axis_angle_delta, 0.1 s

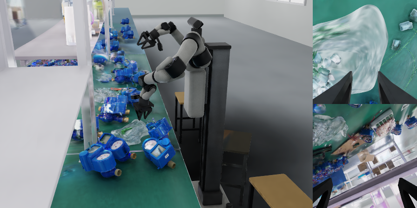R 278 -264 428, 78 0 -62, 34 84 43, 89. L 299 90 84, 10 -18 -98, -89 -47 0, 35. Camera 403 1860 814, -10 -93 -34, -99 10 0

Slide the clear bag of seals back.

left position: -0.3 0.2 -3.7; rotation: -0.19 0.16 -0.97 1.1; gripper: 3.5
